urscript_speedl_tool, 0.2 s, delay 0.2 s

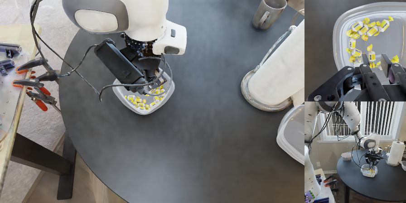R -12 497 317, 1 100 0, -63 1 78, 26. Camera 587, 1 89 46, 100 -1 0

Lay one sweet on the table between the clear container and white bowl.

speedl(in_tool([0.001, 0.000, 0.062, 0.00, 0.00, 0.00]), a=5)
rq_move(182)
